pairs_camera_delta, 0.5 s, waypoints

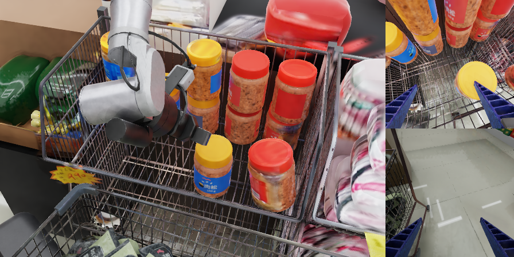R -310 464 336, 67 74 6, -58 56 -59, 103. L -17 0 885, 35 12 93, 85 38 -37, 103. Camera 792, 0 -71 -71

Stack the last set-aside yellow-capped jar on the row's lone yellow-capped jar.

L: position x=+30 y=+60 z=-36 rotation rx=-2.0 ry=+3.4 rz=+4.7 grip=+1
